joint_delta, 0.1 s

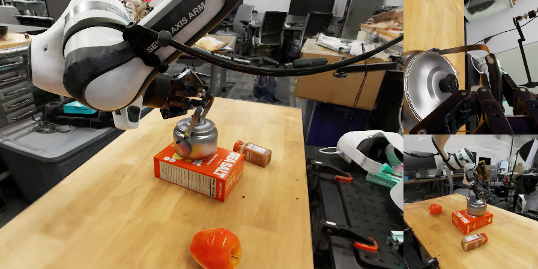R joints 25 49 -8 -75 -30 64 -99, 514 13 210, -58 -74 -34, -51 0 86, 18. Camera 346 573 423, 26 -85 -46, -95 -31 4

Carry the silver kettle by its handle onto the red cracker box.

R505495501515512456493482
